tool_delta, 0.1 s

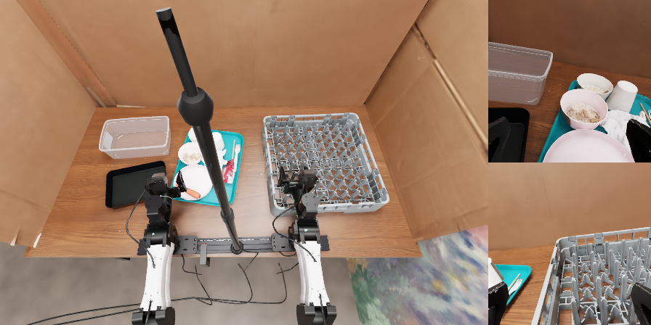R 209 810 411, -10 3 99, 98 15 10, 92. L -290 836 395, -6 13 99, 98 -16 8, 93. Camera 1018, 1 88 48, 100 -1 0

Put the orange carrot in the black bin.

L500500500503496498500
